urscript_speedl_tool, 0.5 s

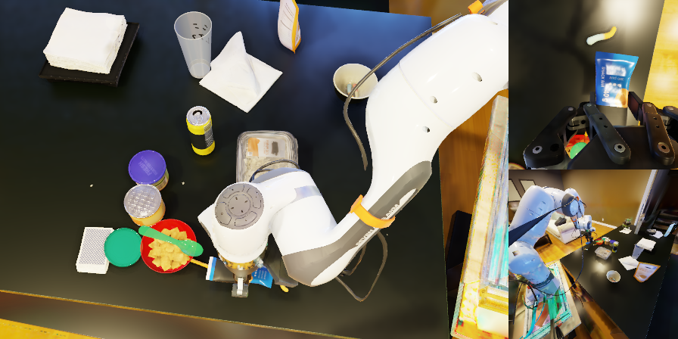R -15 928 238, 1 100 -2, -9 -2 -100, 49. Camera 1011, 1 89 46, 100 -1 0

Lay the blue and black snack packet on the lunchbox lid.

speedl(in_tool([0.000, -0.111, -0.047, -0.01, 0.00, 0.58]), a=5)
rq_move(115)
